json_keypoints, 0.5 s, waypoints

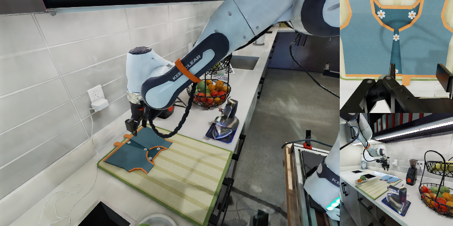R 706 124 166, 23 -2 -97, 5 100 -1, 61. Camera 301 537 603, 43 -72 -54, -88 -47 -7
{"arm": {"points": [677.9, 125.9, 282.9, 703.9, 83.4, 166.5, 708.0, 164.2, 166.0]}}

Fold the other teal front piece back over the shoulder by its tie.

{"arm": {"points": [679.5, 127.6, 287.1, 704.5, 86.3, 170.1, 709.1, 166.6, 170.4]}}
